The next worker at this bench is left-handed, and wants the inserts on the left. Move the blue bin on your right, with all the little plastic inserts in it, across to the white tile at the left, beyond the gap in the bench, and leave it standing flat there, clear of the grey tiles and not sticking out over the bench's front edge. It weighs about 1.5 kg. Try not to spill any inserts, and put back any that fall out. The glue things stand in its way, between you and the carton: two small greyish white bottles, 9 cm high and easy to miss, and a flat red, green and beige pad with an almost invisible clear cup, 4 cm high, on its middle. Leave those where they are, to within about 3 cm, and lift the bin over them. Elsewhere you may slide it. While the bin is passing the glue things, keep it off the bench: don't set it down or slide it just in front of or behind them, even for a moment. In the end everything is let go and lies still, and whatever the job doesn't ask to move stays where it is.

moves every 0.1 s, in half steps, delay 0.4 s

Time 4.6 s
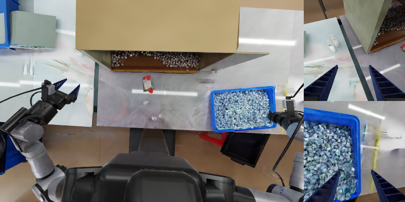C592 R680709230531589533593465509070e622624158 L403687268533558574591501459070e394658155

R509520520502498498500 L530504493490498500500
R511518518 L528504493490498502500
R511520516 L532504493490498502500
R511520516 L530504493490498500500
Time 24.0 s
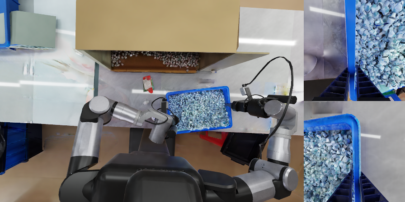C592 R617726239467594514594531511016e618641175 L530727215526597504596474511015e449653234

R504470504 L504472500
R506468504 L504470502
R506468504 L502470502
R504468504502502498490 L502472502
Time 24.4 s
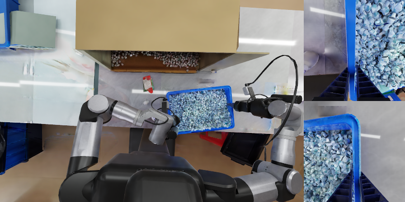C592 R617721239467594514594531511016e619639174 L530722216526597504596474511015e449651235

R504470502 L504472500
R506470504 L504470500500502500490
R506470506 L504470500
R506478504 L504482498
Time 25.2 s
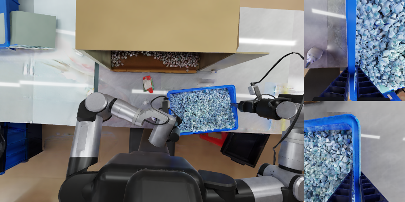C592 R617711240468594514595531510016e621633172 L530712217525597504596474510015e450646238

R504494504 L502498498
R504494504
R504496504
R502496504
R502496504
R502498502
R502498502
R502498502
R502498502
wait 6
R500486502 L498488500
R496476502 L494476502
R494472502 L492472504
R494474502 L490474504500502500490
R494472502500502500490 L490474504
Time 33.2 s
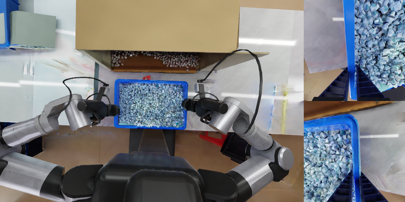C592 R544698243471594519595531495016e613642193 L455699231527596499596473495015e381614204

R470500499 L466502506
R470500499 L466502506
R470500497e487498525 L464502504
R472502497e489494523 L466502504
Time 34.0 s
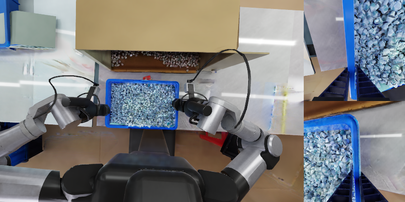C592 R533698242471594519595530496016e607646202 L444699231527596499596473494015e379605197

R468500497e485494525 L464502504
R472502497e487490523 L466504504
R472500499 L466504504
R468500499 L464502504
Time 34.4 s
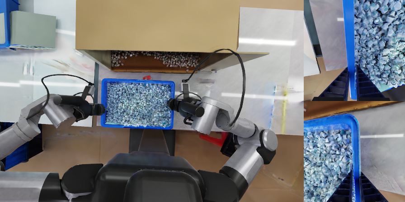C592 R527698243471594519595530496016e603647207 L438698232527596499596473494015e379600194

R468500499 L462502502
R468500499 L464504502
R468500497e481490525 L464504502
R470500497e485486525 L466502504
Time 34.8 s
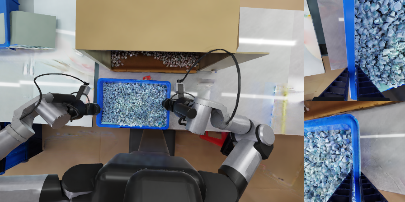C592 R521698243471594519595530495015e600646211 L432699232527596499596473494015e379596192

R470500499 L464502504
R468500499 L462502504
R468500497 L462502504
R468500497 L462502502
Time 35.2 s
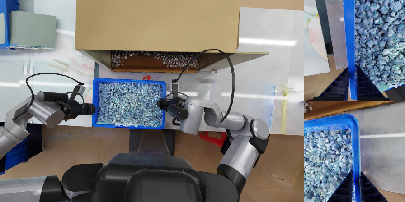C592 R516698243471594519595530495015e595647216 L427699232527596499596473494015e380593190

R468500497500500500490e479490523 L462502502500500502490
R470500497e481484523 L466502504
R470500499 L464502502
R468500497 L462502500
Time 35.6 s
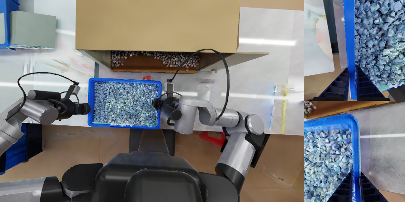C592 R510698243471594519595530495015e590647219 L421699233527596499596473494015e380591189

R468500499 L462502502
R468498499 L462502502
R468498497 L462502500
R470500497e479488517 L464502500
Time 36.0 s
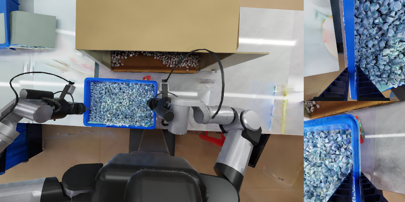C592 R505698243472594519595530494015e586645223 L416699233527596499596473493015e381590188

R468500497e479484517 L462502502
R466500498 L462500502
R466500498 L460500500
R468500497 L460500500
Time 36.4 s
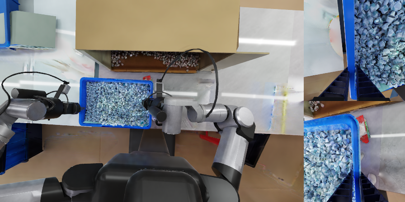C592 R498698243472594519595530494015e580646226 L409699233527596499596473493015e381589187

R468498497 L462502500
R470498497 L464502500
R470500497500500502490 L464502500
R468500497e475488513 L462502500
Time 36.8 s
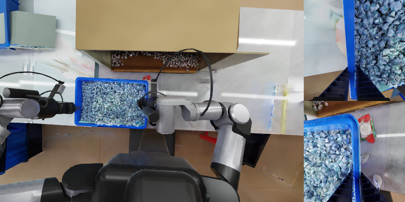C592 R492698243471594519595530494015e575644229 L403699234527596499596473493015e381589187

R468500497e473486513 L462502500
R468500497 L462502500
R466502498 L460502500
R468502497 L462502500
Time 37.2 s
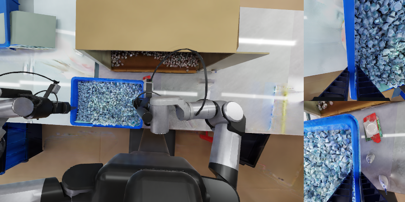C592 R487698243471594520595531494016e570644231 L398699234527596499596473493015e381589187

R472508497 L466508500
R474514495 L468512497
R472518495 L466514498498500504490
R472518497500500502490 L466514500
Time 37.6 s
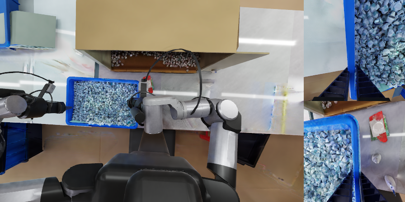C592 R482698244471594520595531494016e565643232 L393699234527596499596473493015e381590187

R474518497 L468514499
R474516495 L470512497
R482522495498500502490 L476516495498498504490
R490528494498500504490 L484520497
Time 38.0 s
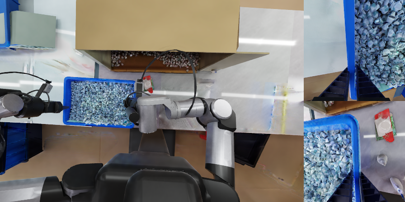C592 R476701244471594520595531494015e560644232 L387701235526596499596474492015e380593188

R492530494 L486522497500498504490
R492530494e504506496 L486522497
R492530494500498504490e504506496 L486522499500500504490
R492528496 L488522499
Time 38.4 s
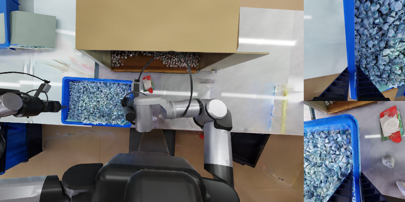C592 R473704244470593520595532493015e557645232 L384704235526597499596474492015e379595189

R494524496 L488518497500498504490
R494524494 L488516497
R494524492498500504490 L490516496498500504490
R496524492 L490516496
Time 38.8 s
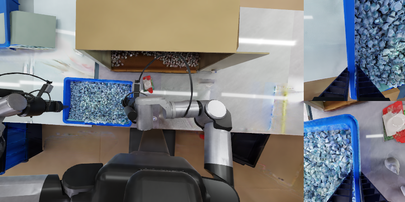C592 R472711244468593520594534493016e558648231 L383709235524597499597476492015e378598190

R496520494 L490516498
R496518496 L490514498500498504490
R494518494 L490512496
R494516494500498502490 L490512494
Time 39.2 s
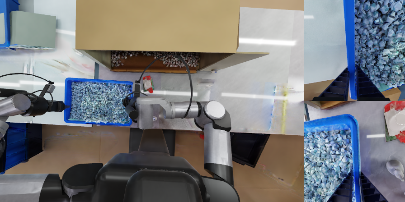C592 R471716244467592520593535493015e559650229 L382713235523597499597477492015e378601191

R496514494 L490510496
R496512494 L490508496500500504490
R496512494 L490508498
R496512492 L492508496
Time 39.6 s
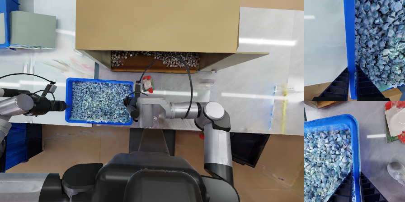C592 R471719244467592520593535493015e559652228 L382715235522598499597478493015e378602191

R496510492498498502490 L490508496
R494508494 L490506496
R494508494 L490506496
R496508492 L490506498
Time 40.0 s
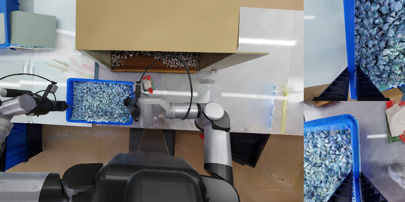C592 R471721244466592521593536493015e560653228 L382717235521598500597479492015e378603191

R496508492e502496504 L490506496
R494508492500500504490e502494504 L490504496
R496506496 L490504498500498504490
R496502496 L490504498
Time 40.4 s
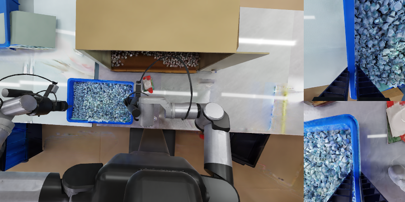C592 R471723244466592520593536494015e560653227 L382718235521598500597479492015e378604192

R494504496 L490504498
R494506496 L490504498
R494506494 L488504497
R494506494 L488506497
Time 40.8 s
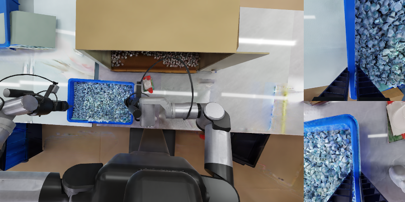C592 R471725244465591520593537493015e561653227 L382719235521598500598479493015e377605192

R494506494 L490506498e498510494
R494506494 L490504496
R494504492 L488502497
R494502492 L490500498
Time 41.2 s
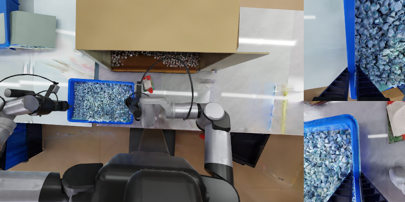C592 R471726244465591521593537493015e561653227 L382720235520598500598480493015e377605192

R494502492 L490500498
R496502492 L490500498
R496502492 L490500498
R496502494 L492498500
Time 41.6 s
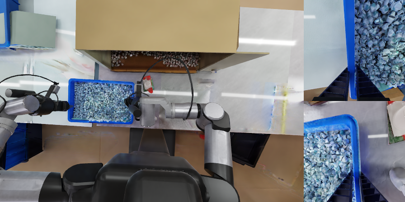C592 R471726244465591521593537493015e560653227 L382721235520598500598480493015e377606191

R498500496 L494498500
L496500500
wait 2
R502500500500500500514
R502500500500500500513
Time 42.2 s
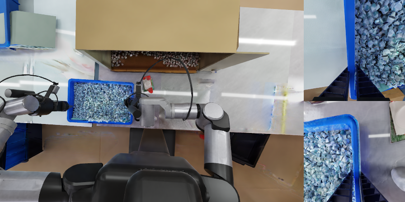C592 R470726244464591520592538493016e560653227 L381721235520598500598480493015e377606191

R502500500500500500510
L506500502
L506500502
L506500502
R504490496 L504500502
R508480494 L504500502
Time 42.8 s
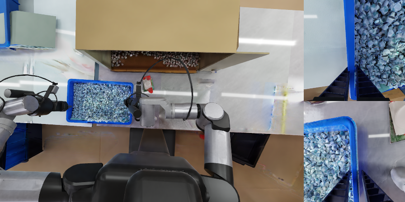C592 R471726244464591520592538493027e560653227 L380721234519598500598481493015e377606191

R512474495 L504500500
R508480498
R508480498
R512476495
R512472497
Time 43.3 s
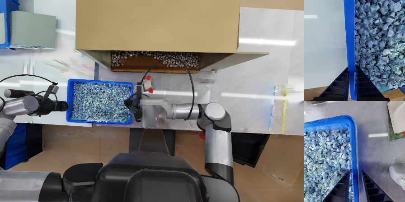C592 R471724243464591520592538493027e562653227 L380721234519598500598481493015e377606191

R508480498
R506484500 L490500500500500504490
R508484498 L476500501502500506490
R508482498 L466498502502500508490
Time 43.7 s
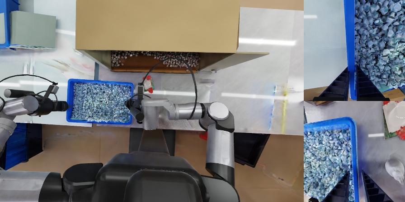C592 R473719242464591520592538493027e564651228 L381721235519598500598481493015e377606191

R508482498 L458498500502500510490
R508482500 L458498500502500510490
R508482500 L458498500502498510490
R508482498 L456498500503498512490
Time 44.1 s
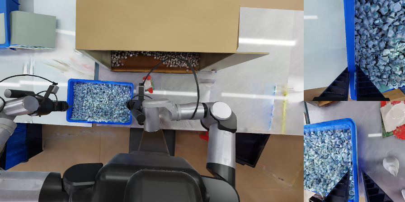C592 R475716241464591520592538493027e565649229 L380721235518598500598482493014e377606191

R508482498 L456498498503500512490
R508484498 L458498498502500510490
R508484500 L458498500502498510490
R510484500 L456498500502498510490
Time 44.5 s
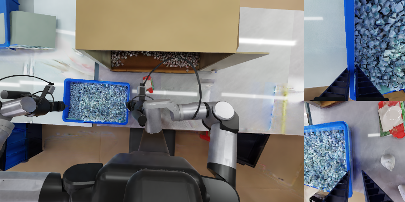C592 R476712240464591520592538493027e567648229 L374721235513599502599487493013e377605191

R510484500 L456496500502500510490
R512484497e508502498 L456496500502500510490
R512484497e508502498 L456496500503500512490
R512486497 L456496498503498512490
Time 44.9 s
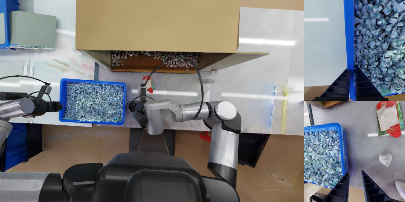C592 R477709239464591520592538493027e568647230 L369721235509600504599492493012e377605190

R512488497 L456496498502498510490
R514488499 L456498498502500510490
R514486499 L456498500502500510491
R514486499 L458496500502500510491
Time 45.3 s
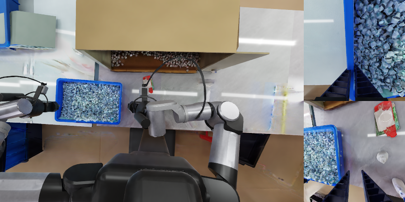C592 R479706239464591520592538494027e570646230 L362721236503600506600497493011e377605190

R514486499 L456496500502500510491
R514488499 L456496498502498510491
R514488501 L456496498503498512492
R516490501 L458496498503500512492
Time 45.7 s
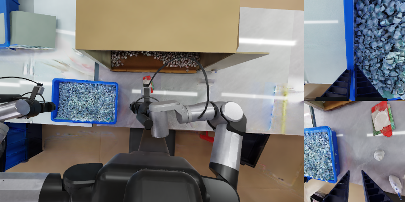C592 R482703238464591520592538493027e572645230 L356721236499600508600502493010e377605190

R516490501 L458496500502500510492
R518490499 L452494500504500510492
R518490499 L452496498505500512492
R518492499 L452496498503500512492
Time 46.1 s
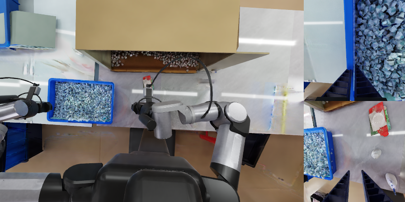C592 R484701238464591520592538493027e574644229 L351721236494599509600507493009e377605190

R518494499 L452494498503500512491
R518494499 L452494498503500512491
R518492499 L454494498503500512491
R518494499 L452494498503500512491
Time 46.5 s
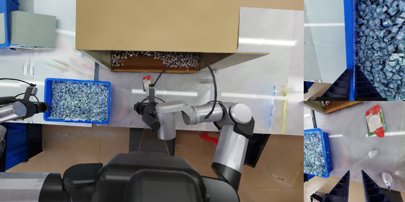C592 R487699238464591520592538493027e577642229 L345721236490599512599511493010e377605190

R518494499 L452494496503500512490
R518494499 L452494496503500512490
R518494499 L454494498501500512490
R518494499 L454492498501500512490
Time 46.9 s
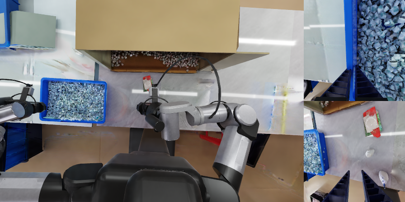C592 R491697238464591520592538493027e581641228 L339721237484598514598517494011e377606190

R516492499 L454492498502500510490
R516492499 L452492498502502510490
R518492499e514504489 L452492496503500512490
R516494499e514504489 L454492498503500512490
